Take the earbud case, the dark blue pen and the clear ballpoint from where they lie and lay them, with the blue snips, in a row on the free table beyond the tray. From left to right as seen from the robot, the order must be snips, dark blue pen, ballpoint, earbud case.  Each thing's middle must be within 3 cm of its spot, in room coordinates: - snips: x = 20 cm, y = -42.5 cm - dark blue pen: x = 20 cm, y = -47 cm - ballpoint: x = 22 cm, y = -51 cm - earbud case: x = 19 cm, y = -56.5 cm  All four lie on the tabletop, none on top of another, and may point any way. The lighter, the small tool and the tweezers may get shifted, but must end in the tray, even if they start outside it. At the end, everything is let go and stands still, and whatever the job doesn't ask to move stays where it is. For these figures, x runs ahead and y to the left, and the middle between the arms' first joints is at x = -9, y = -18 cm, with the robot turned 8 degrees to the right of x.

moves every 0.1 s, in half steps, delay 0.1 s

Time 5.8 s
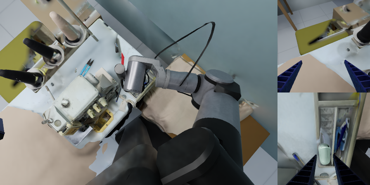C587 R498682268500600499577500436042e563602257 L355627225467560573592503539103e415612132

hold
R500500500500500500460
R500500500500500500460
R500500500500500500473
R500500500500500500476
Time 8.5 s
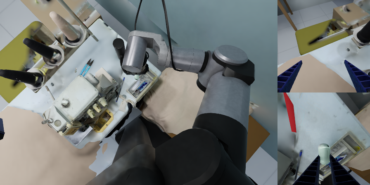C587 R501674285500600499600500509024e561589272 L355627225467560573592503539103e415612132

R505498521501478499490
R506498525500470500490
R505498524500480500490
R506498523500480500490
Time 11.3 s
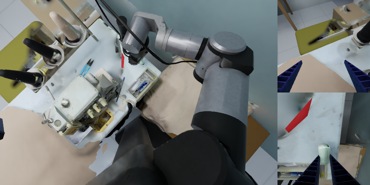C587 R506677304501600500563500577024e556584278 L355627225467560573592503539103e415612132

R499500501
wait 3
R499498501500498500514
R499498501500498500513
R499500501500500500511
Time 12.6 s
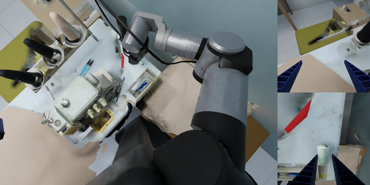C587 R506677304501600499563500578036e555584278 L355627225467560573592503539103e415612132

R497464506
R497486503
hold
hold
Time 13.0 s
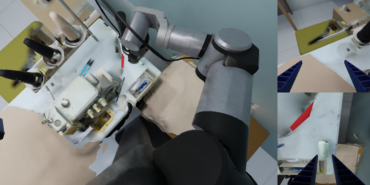C587 R506672304501600500563500578036e556581279 L355627225467560573592503539103e415612132

R494500509501504501500e496502501
R472504529506518503500e476510505
R440510550509536506500e448522508
R415514562509546508500e424526510
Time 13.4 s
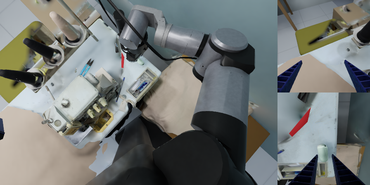C587 R502673308500600502570499572036e553583279 L355627225467560573592503539103e415612132

R406516565509554508500e408524508
R403512559510556507500e400518506
R409510545507552504500e398510501
R420508531506544503500e407504499
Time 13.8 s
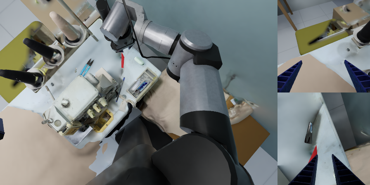C587 R483676320497600509592499540036e535587280 L355627225467560573592503539103e415612132

R439504519504534501500e426498495
R463502509501520501500e455498495
R487500504500508500500e480498497
hold
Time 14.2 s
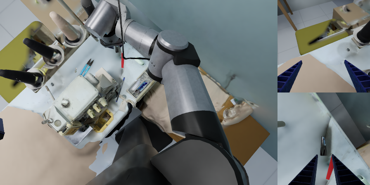C587 R472676323498599512598500520036e522587280 L355627225467560573592503539103e415612132

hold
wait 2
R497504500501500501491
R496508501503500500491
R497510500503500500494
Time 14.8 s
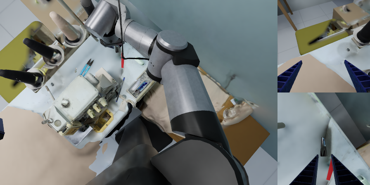C587 R472677324498599512598500520031e521587280 L355627225467560573592503539103e415612132

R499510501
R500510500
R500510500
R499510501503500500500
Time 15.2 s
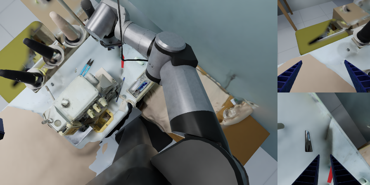C587 R472678324498599513598500519027e520588279 L355627225467560573592503539103e415612132

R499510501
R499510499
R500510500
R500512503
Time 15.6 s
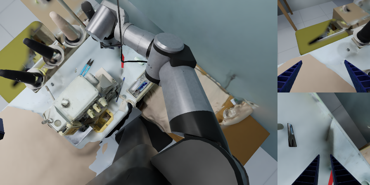C587 R471680324498599514598500519027e520589279 L355627225467560573592503539103e415612132

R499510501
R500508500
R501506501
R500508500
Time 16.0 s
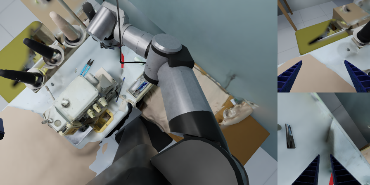C587 R471682324498599514598500519027e518589278 L355627225467560573592503539103e415612132

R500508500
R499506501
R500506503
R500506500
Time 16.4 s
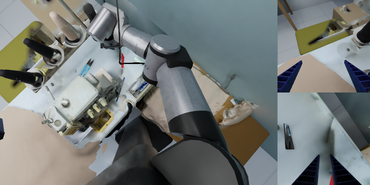C587 R471683324498599514598500519027e518589278 L355627225467560573592503539103e415612132

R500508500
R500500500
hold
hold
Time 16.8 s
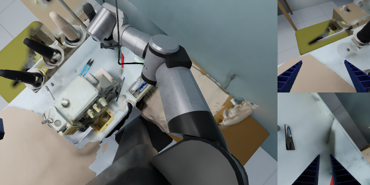C587 R471683324498599514598500519027e517589278 L355627225467560573592503539103e415612132

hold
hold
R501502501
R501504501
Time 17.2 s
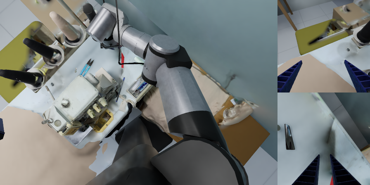C587 R471683324498599514598500519027e517589278 L355627225467560573592503539103e415612132

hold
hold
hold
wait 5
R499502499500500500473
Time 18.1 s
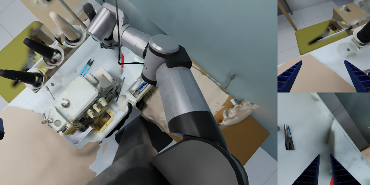C587 R471683325498599514598499519027e517589278 L355627225467560573592503539103e415612132

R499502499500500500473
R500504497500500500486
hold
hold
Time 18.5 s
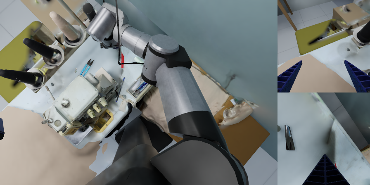C587 R471683325498599515598500519000e517589278 L355627225467560573592503539103e415612132

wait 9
R501500499500500500539
R499496499500500500539
R496492499501500501529
R492490500503500500510
R494490503
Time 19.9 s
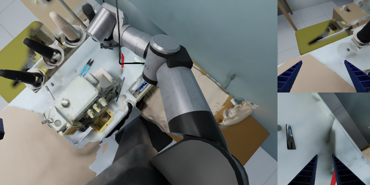C587 R471682324498599515598499519038e518589278 L355627225467560573592503539103e415612132

R493488502503500503500
R493490502
R494496503504500501500
R490496504506500500500
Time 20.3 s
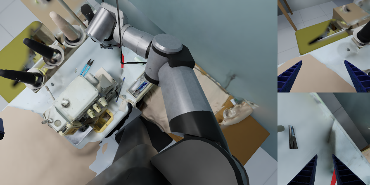C587 R470681325497599517598500518039e519589278 L355627225467560573592503539103e415612132

R487498502507498501500
R486498500506498503500
R487498502506500503500
R490498504507500501500
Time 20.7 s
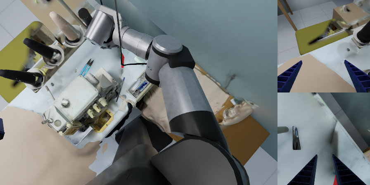C587 R468681325497598521598500519039e520590278 L355627225467560573592503539103e415612132

R489498503507500501500
R489498503
R487498502506500503500
R486496503506498503500
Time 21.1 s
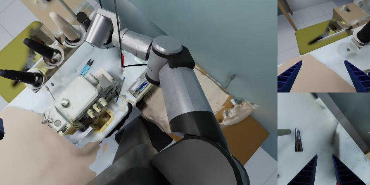C587 R467681326496597525598499518039e520590278 L355627225467560573592503539103e415612132

R486498500506498503500
R487496504507500501500
R492498500
R490500499504498501500
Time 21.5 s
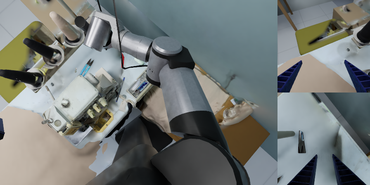C587 R465680327495596529598499518039e520591277 L355627225467560573592503539103e415612132

R487500502506500503500
R486500500506500503500
R486498500506500503500
R484500499504498501500
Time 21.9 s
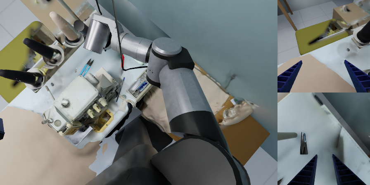C587 R463680327495594533598500517039e520591277 L355627225467560573592503539103e415612132

R484500499506498500500
R486498500507500501500
R486498503506500503500
R486500500506498503500
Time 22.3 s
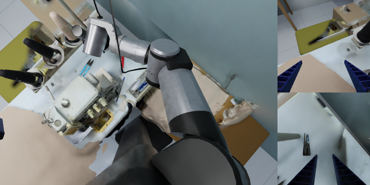C587 R461680328494593537598499517039e519592276 L355627225467560573592503539103e415612132

R486500500507500501500
R486500500506500503500
R484498499506498503500
R487498502506500503500
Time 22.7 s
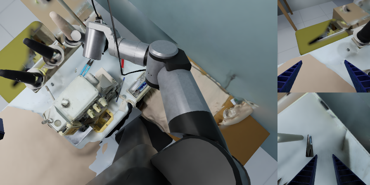C587 R459680328493591541598499517039e519593275 L355627225467560573592503539103e415612132

R486500500506500503500
R486500500507500501500
R486500497
R486500497504498501500
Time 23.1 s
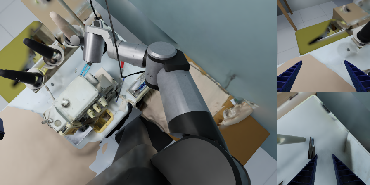C587 R458680329493589545599499517039e518594275 L355627225467560573592503539103e415612132

R486498503507500501500
R486498500507500501500
R484500499506498503500
R486498503506498503500
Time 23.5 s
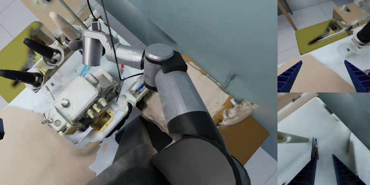C587 R456680329493587549599499517039e517594274 L355627225467560573592503539103e415612132

R487500499506500503500
R486500500506500503500
R486500500504500501500
R486498500506500500500
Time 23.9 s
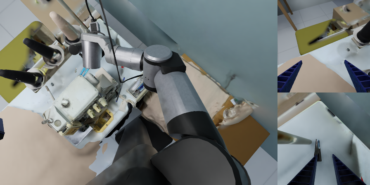C587 R454680330491585553599500517039e516595273 L355627225467560573592503539103e415612132

R487498502507500501500
R492500500
R496500499
hold
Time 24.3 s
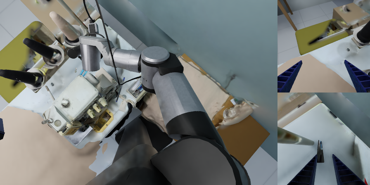C587 R452680330491583555599499516039e515596272 L355627225467560573592503539103e415612132

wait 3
R494502500
R493504502
R494506503
R497504503
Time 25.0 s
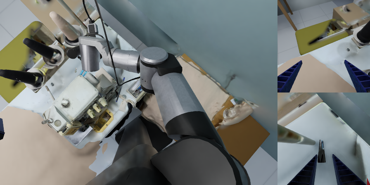C587 R451681330491583555599500517039e514596272 L355627225467560573592503539103e415612132

R497504503
R496506504
R499508504
R500504503
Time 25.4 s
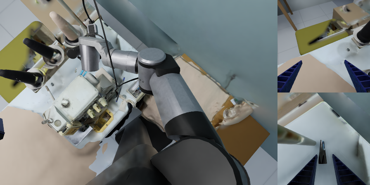C587 R451682330491583555599500517039e512596271 L355627225467560573592503539103e415612132

R500502503
R499504504
R500504503
R501504501
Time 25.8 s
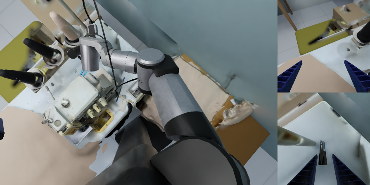C587 R450683331491583555599500517039e512596271 L355627225467560573592503539103e415612132

R501504501
R503504500
R503504500
R503504497
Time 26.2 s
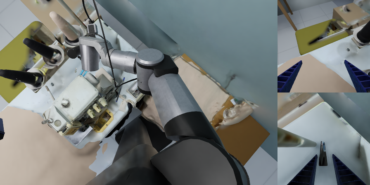C587 R450683331491583556599500517039e511596271 L355627225467560573592503539103e415612132

R503504497
R504504499
R504504499
R503504497
R503504497500500500461
R503504497500500500461
R503504497499500499475
R504504499499500499494
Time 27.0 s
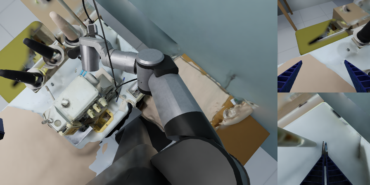C587 R450683331490582556599500517005e512596271 L355627225467560573592503539103e415612132

R503504497
R503504497
R503504497
R503504497
R503504497
R503504497
R503504497
R503504497
R503504497
R503504497
R503504497
R508492491500502500496
R513482484500506500496
R517480486500508500496
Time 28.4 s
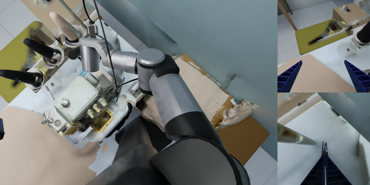C587 R451682329492583555599500515005e513596271 L355627225467560573592503539103e415612132

R517484486499510501496
R521488487499512501496
R521488487501512501496
R521488487501512501496
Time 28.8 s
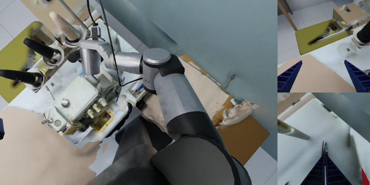C587 R455680326496583555600500508005e517597272 L355627225467560573592503539103e415612132

R517490488501510501496
R517490488501510501496
R521492487500512500496
R524492487499512501496
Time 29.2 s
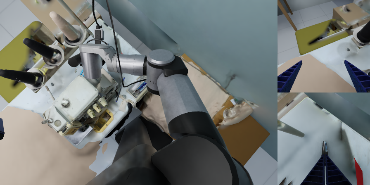C587 R460679322500583555600500500005e520598271 L355627225467560573592503539103e415612132

R521492487500512503496
R521492487501512501496
R520492486500512500496
R515492493500510500496
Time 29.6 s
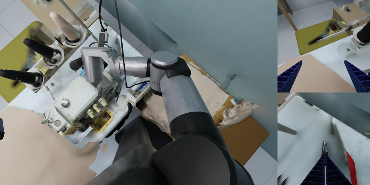C587 R464679318504584554600501491005e523600271 L355627225467560573592503539103e415612132

R515494493501508501496
R518494490501510501496
R522494486499512501496
R521492487499512501496
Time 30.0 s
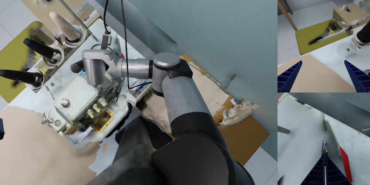C587 R468678315508584554599501485005e525601270 L355627225467560573592503539103e415612132

R522494486499512501496
R521494484500512500496
R518494490500510500496
R515494490500510503496
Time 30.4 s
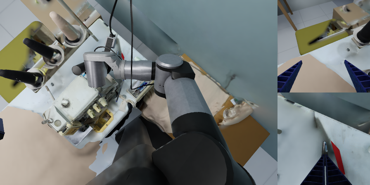C587 R472678311512585552597500476005e527602269 L355627225467560573592503539103e415612132

R520496486499510501496
R522496486499510501496
R521496484499510501496
R521496484499510501496
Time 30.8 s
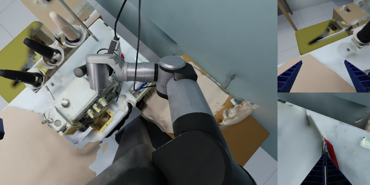C587 R476678307515586550595501470005e529603268 L355627225467560573592503539103e415612132

R521496484499512501496
R521496484499512501496e511494508
R513496493500506500496e506490511
R511494494500504500496
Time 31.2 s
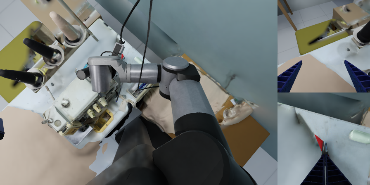C587 R481678303518587547593501463005e532603268 L355627225467560573592503539103e415612132

R515496487499508501496
R521498481499510501496
R521496481499508501496
R520496483499508501496e513492507
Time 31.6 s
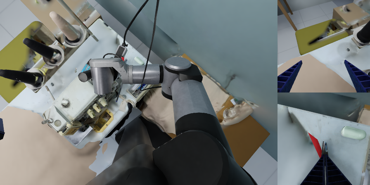C587 R484678300520587545591501458005e534603268 L355627225467560573592503539103e415612132

R521496484499510501496e511490511
R518496484500508500496
R511496491
R514498488500504500496
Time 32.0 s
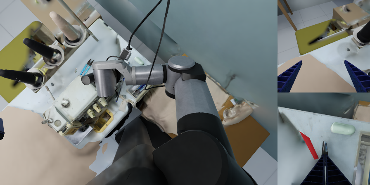C587 R488678296522588542588501453005e537603268 L355627225467560573592503539103e415612132

R517498486500508500496
R520498483499508501496e511488511
R518496484499508501496e513484515
R520496486500506500496
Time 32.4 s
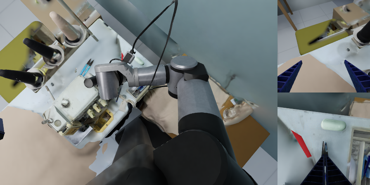C587 R491678292524589540585500448005e539602268 L355627225467560573592503539103e415612132

R518496481499508501496
R521498481499508501496
R513496490e506484514
R513498490500506500496e503480520
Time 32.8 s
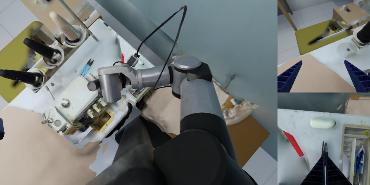C587 R495678287525589537583500444005e542602268 L355627225467560573592503539103e415612132

R513496490500506500496
R517498483499506501496
R521500481500508500496
R521500481500508500496e510486510
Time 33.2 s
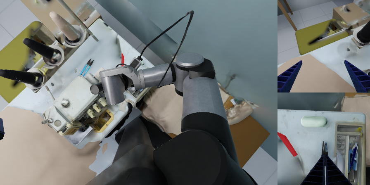C587 R498678284527590535580499440005e543599270 L355627225467560573592503539103e415612132

R517498483499508501496e507482515
R514496488501506501496
R510498490
R513502490500504500496
